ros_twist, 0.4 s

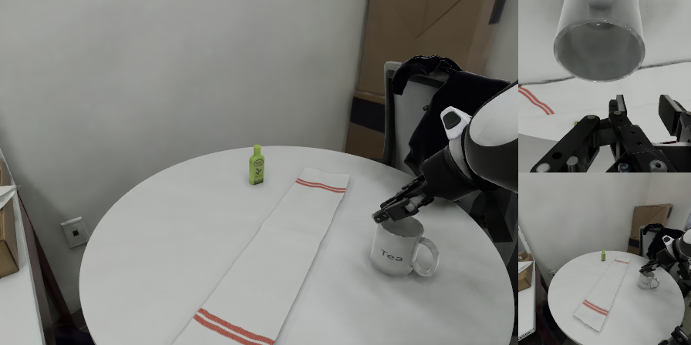R 476 -53 136, 53 31 -79, -51 86 -1, 37. Camera 97 325 477, 83 -30 -47, -34 -94 0

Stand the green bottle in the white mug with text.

twist: {linear: {x: 0.254, y: 0.060, z: 0.063}, angular: {x: -0.02, y: 0.06, z: -0.30}}
gripper: {position: 0.043}
